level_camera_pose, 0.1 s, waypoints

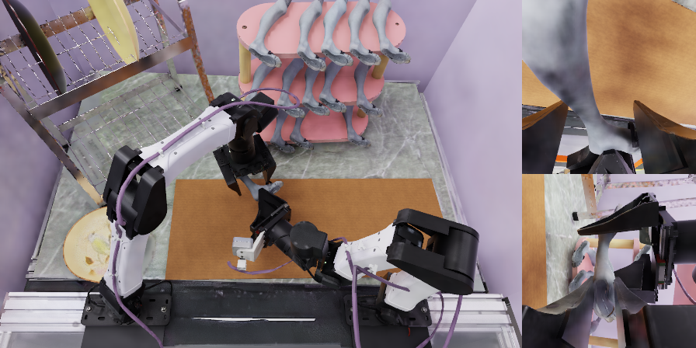R 21 798 416, -69 12 71, -3 -99 13, 21. L -1 815 463, 8 99 6, 91 -10 39, 71. Camera 944, 2 86 52, 100 -3 0
R505700354431512571497401513021 L500704366508599506591490539071

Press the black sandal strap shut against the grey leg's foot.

R505700354431512572497401513000 L499702365509599509591488541072
